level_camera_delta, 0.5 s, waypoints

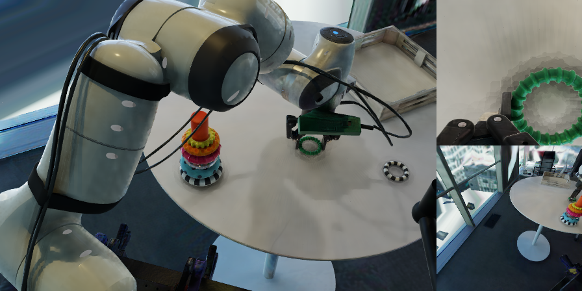R 241 866 766, 1 100 1, -100 1 5, 63. Camera 881, 0 75 66, 100 0 0

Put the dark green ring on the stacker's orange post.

R372332467498500500459
